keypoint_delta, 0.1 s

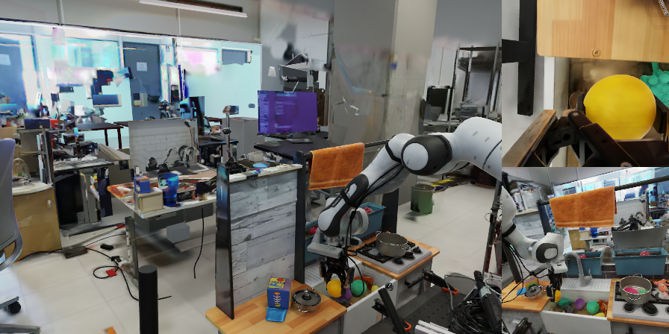R 314 738 1153, -2 97 -25, -67 17 72, 62. Camera 860, 0 23 97, 100 0 0

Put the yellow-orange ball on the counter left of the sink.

R497496498474507529526493472
